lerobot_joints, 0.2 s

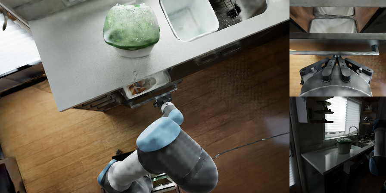R joints -238 -47 134 -190 -63 -63, 451 -256 -96, 50 7 -86, 14 -99 0, 1. Camera 360 -129 919, 12 -3 -99, -25 -97 0
{"j1.pos": -238.2, "j2.pos": -47.3, "j3.pos": 134.3, "j4.pos": -189.8, "j5.pos": -62.7, "j6.pos": -63.0, "grip.pos": 1}

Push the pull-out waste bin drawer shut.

{"j1.pos": -235.3, "j2.pos": -45.7, "j3.pos": 131.7, "j4.pos": -191.4, "j5.pos": -61.9, "j6.pos": -59.9, "grip.pos": 0}
